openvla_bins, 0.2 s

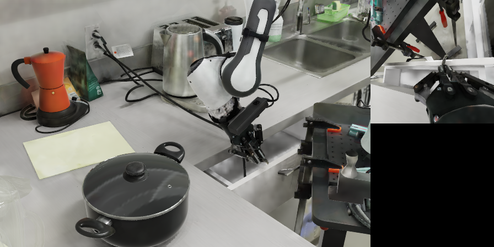R 218 104 1362, 57 77 29, -70 64 -33, 15. Camera 751, 0 -87 -50

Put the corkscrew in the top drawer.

120 129 140 139 121 129 0
